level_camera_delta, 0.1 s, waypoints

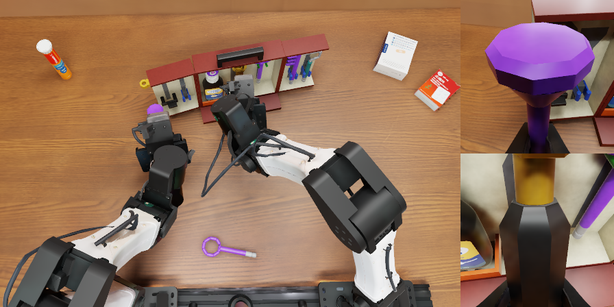R 28 849 425, 0 57 82, 99 -9 7, 32. L -152 785 329, -19 37 91, 98 0 20, 10. Camera 919, 0 95 32, 100 0 0

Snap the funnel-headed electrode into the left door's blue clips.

R508502504506502497468 L499500501501500500490
